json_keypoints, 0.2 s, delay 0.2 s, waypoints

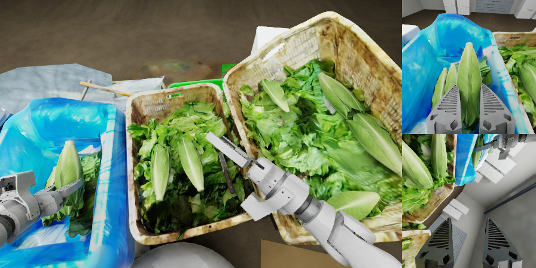R 554 -144 624, 71 70 0, -40 41 82, 102. L 499 350 436, 62 11 -78, 18 -98 1, 60. Camera 295 -89 1046, 55 -2 -84, -2 -100 1
{"right": {"points": [468.5, -228.6, 623.8, 578.7, -169.2, 574.3, 529.3, -119.7, 674.4]}, "left": {"points": [424.9, 336.9, 528.7, 506.6, 310.8, 435.8, 492.1, 389.2, 435.3]}}

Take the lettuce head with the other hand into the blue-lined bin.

{"right": {"points": [467.7, -228.1, 623.0, 578.5, -169.0, 573.1, 527.8, -118.6, 674.4]}, "left": {"points": [424.1, 340.1, 510.6, 505.9, 314.8, 418.4, 493.1, 389.7, 417.8]}}
